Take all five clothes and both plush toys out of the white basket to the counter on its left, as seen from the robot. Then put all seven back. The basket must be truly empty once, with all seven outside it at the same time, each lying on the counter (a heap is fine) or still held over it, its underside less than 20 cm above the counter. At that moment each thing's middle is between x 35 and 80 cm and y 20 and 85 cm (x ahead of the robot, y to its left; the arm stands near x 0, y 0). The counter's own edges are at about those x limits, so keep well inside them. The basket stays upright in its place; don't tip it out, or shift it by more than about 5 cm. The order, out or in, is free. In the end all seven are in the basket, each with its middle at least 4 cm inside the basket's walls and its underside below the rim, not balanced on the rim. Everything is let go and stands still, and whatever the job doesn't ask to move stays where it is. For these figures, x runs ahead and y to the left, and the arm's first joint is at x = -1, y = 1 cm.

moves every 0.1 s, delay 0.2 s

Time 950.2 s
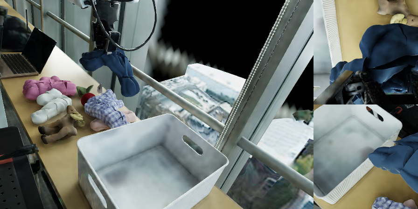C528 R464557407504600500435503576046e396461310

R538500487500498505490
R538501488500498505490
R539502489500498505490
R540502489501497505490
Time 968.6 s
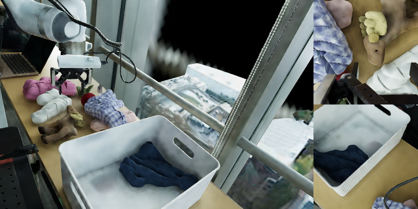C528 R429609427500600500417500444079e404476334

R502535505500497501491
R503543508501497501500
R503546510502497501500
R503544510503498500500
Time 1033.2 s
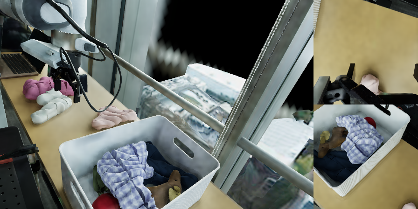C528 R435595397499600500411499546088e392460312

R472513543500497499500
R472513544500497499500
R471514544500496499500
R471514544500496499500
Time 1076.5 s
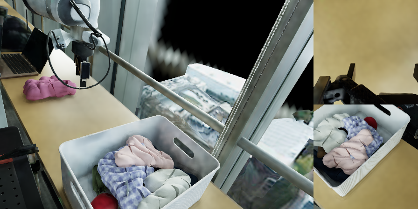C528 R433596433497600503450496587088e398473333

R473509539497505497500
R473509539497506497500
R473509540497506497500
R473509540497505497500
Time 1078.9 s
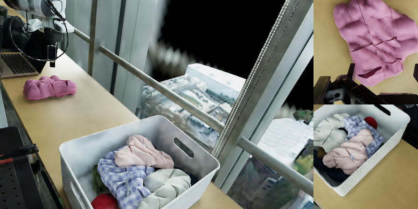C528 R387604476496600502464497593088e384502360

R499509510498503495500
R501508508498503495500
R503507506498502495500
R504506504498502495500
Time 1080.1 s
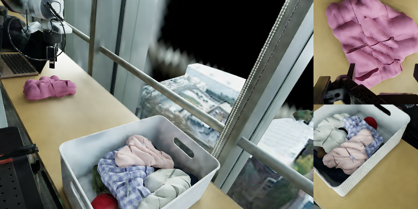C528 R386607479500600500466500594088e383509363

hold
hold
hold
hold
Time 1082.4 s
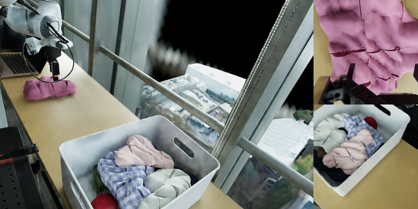C528 R385625480500600507442494581088e383515364

R501515513504498500500
R502514513504498500500
R502510513504498500500
R502509513504498500500
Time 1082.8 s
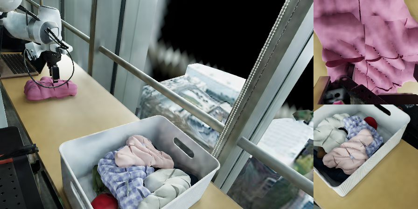C528 R385630480500600507441494581088e383518365

R502509513504498500500
R502510514504498500500
R502508513504498500500
R502508513504498500500
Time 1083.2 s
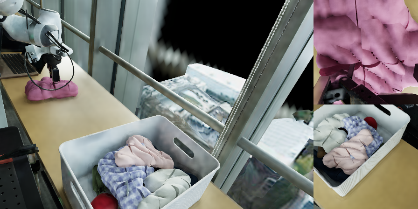C528 R385632481500600507441494581088e383520366

R502507513504498500500
R501506513504498500460
R501504512504498500460
R501503512504498500460
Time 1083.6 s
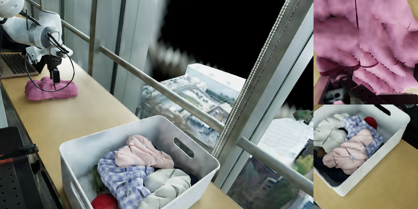C528 R385633481500600507441494580084e383521366

R501506510503499500460
R501504511503499500460
R501502510503499500460
R501500507502499500460
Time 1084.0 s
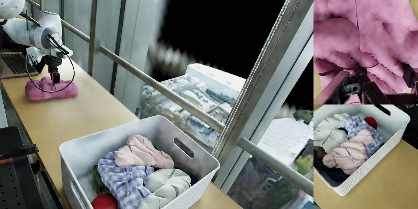C528 R385634482500600508441493580044e383522366

R502498504501499500465
R501498502501500500475
R501498500500500500485
R500500499500500500489
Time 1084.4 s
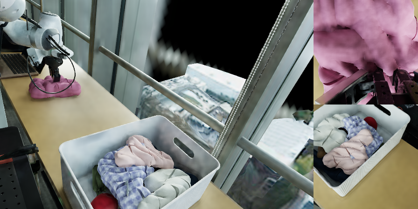C528 R385634484500599511440491579010e384524366

R499500498500500500490
R499500498500500500490
hold
R500500498
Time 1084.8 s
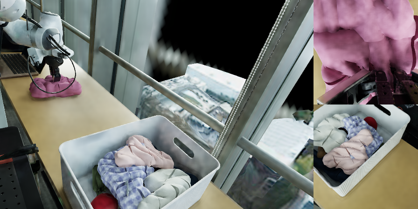C528 R385634484500599511440491579010e384524366

R500500498
R500500498
R500500498
R500500498
R500500498
R500500497
R500500497
R500500497
R500499497
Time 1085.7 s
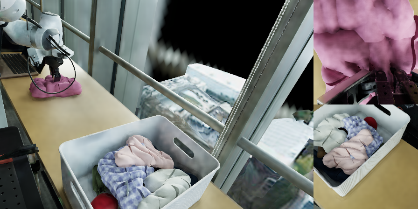C528 R385634485500599511440491579010e384524366

R500499497
R500499497
R500499498
hold
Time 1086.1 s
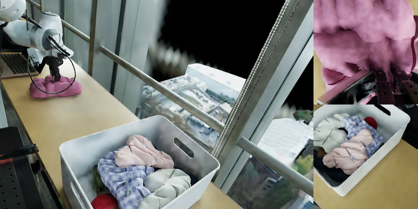C528 R385634484500599511440491579010e384524366

hold
hold
hold
hold
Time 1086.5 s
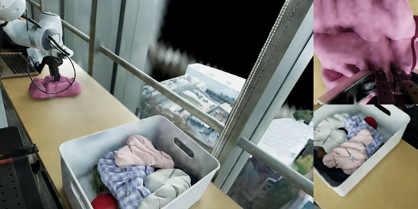C528 R385634484500599511440491579010e384523366

R503476496
R505452492
R510432485
R515420477
R520420467497499500490
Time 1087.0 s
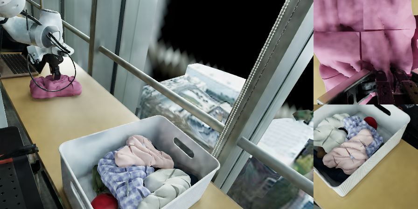C528 R387626484500599512440490579010e385516364

R523423460496498501490
R525428456496498501490
R525430456497499502490
R525432456497499502490
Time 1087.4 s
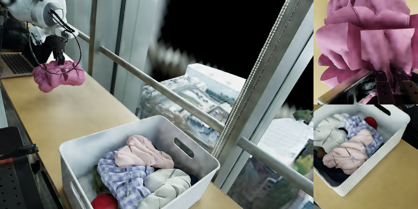C528 R395603477502599511439492579009e387498357

R523432457498499503490
R522431458498499503491
R522431460498499504491
R522431461499499504491
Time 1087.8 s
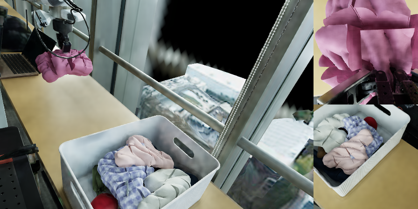C528 R406584467503599510439494579009e390483346

R522432462499499504491
R522437463499498503491
R522442464499498503491
R516458472500499503491
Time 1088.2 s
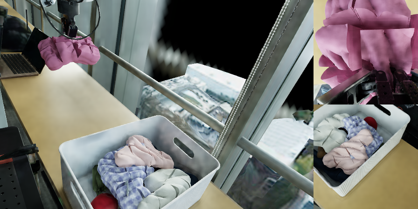C528 R416564456502600508438495578009e391473335

R511473481500499504491
R505485488500499504491
R502491493500499504491
R501492496500500503491
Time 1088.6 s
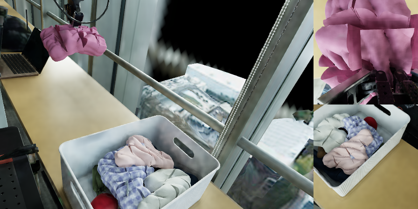C528 R423553448502600507437496578009e391468328

R502491497500500503491
R502489496501500503491
R503488496501500503491
R501489498501500503491
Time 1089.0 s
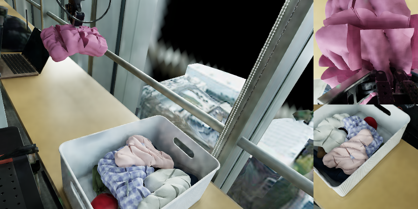C528 R424553446502600507437496578009e392467327

R499491500501500503491
R498492502501500503491
R497493502501500503491
R497493503501500503491
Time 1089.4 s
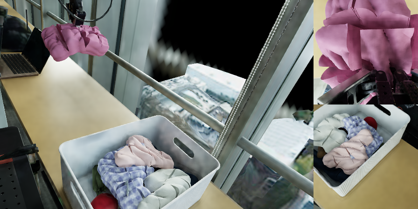C528 R425552445502600507437496578009e392466326

R497493503501500503491
R498494503
R499495503
R500497503
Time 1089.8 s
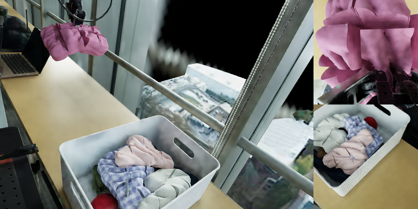C528 R424551444500600508437494578009e392466325

R500498504
R500499504
R500500503
R500502503
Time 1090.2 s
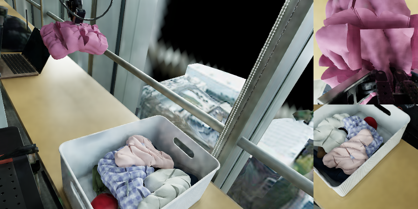C528 R424550445499600508437494578009e391466325

R500503503
R501503503
R501502502
R501501502
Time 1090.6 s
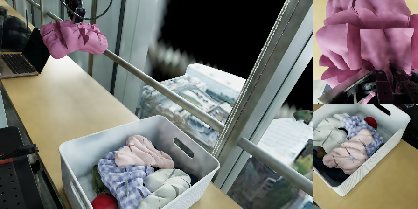C528 R424550445500600508437494577009e391466325

hold
hold
hold
hold
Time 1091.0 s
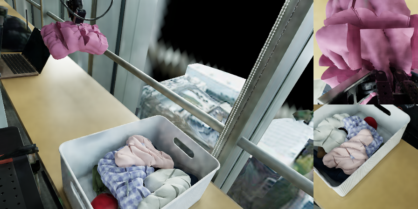C528 R424550445500600508437494577009e392466326

hold
R509502488
R518504476499499500491
R526506465
R529506457
R528505452
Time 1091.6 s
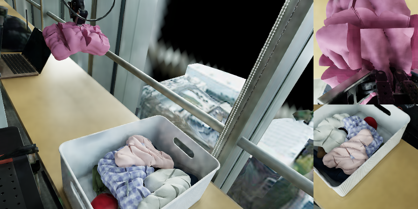C528 R429551443500600507437495577009e392466325

R526504451500499500491
R524504452
R523505453
R524506454502498500491
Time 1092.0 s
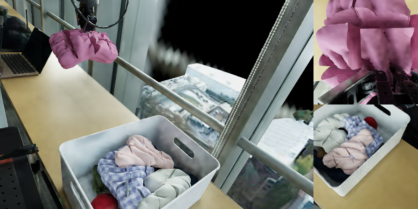C528 R439553431499600503437497577009e393464320

R525507455503498500491
R525507455503498499491
R525507456503498499491
R524507456503498499491
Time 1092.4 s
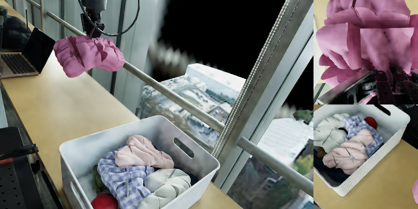C528 R449555420499600502436497577009e394462315

R524507456503498499491
R524507456502499499491
R524507457
R524507458502498499491
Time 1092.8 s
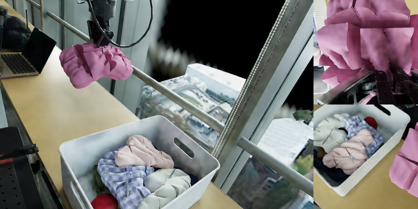C528 R458556408498600501435498576009e394460311

R524507458503498498491
R525507458503498498491
R525507458503498498491
R524507457502498498491
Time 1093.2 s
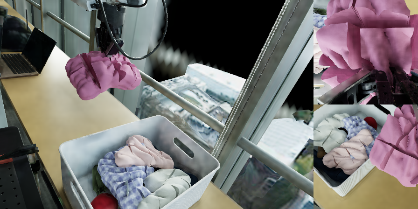C528 R468558397498600501434498575009e395459307

R524507458502498498491
R524507458502498498491
R525507459502498498491
R525507459502499498491
